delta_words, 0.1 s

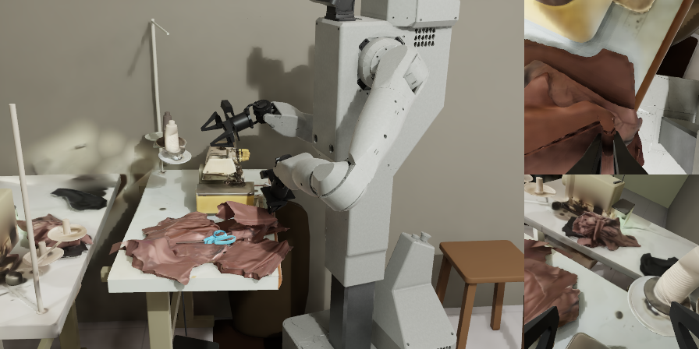R -183 594 2012, -89 33 -31, -41 -33 85, 89. L 31 831 1920, -25 88 40, 88 3 47, 9. Camera 886, 0 34 94, 100 0 0

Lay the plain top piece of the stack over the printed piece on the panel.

R left 1 up 2 L right 18 down 12 near 6 tipnear 1 cw 2 tipright 2 close 9
